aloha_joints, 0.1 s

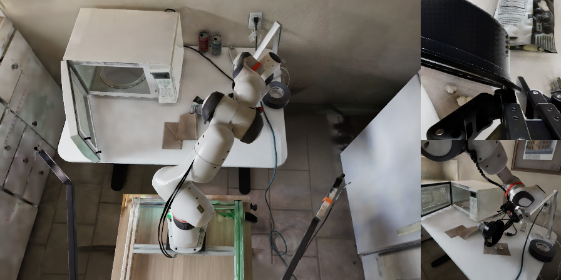R joints -41 45 18 -87 9 113 46, 600 -205 105, -10 46 -88, 98 22 0, 11. Camera -294 -109 1428, 45 2 -89, 4 -100 0
[-0.715, 0.783, 0.316, -1.511, 0.164, 1.965, 0.798, 0.13]

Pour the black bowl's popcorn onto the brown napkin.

[-0.765, 0.874, 0.340, -1.389, 0.219, 1.862, 0.743, 0.00]
